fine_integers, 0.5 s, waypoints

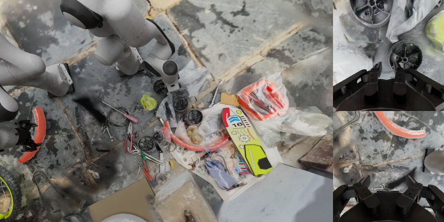R 329 -248 317, 0 0 -100, -100 -1 0, 85. L 207 465 81, -5 0 -100, 3 -100 0, 29. Camera 467 375 1170, -8 2 -100, 29 96 0
32934,-24812,31740,-22313,22088,72,8487,20655,46483,8094,-31370,-470,825,2930

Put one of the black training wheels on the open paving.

32933,-24812,31739,-22313,22088,73,8487,20697,46215,3559,-31366,-614,818,2987
